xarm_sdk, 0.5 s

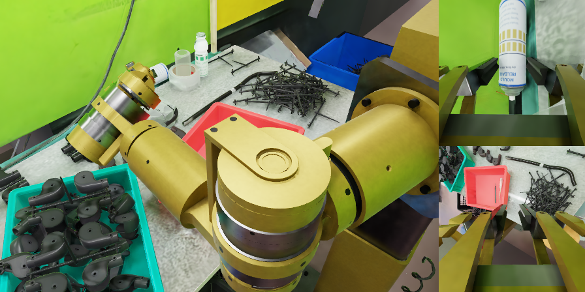R 314 -185 327, 4 39 -92, 36 -87 -35, 24. L 794 36 25, 71 -44 -56, -62 1 -79, 57. Camera -78 635 670, 48 -56 -67, -76 -65 1
right.set_servo_cartesian([314.2, -185.2, 327.3, -159.2, -9.8, 18.7])
right.set_gripper_position(229)
left.set_servo_cartesian([793.7, 36.4, 24.8, -125.3, -15.0, -111.3])
left.set_gripper_position(528)

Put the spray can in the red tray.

right.set_servo_cartesian([314.2, -185.3, 327.3, -159.2, -9.8, 18.7])
right.set_gripper_position(234)
left.set_servo_cartesian([795.2, 27.8, 29.1, -125.3, -15.1, -111.3])
left.set_gripper_position(668)
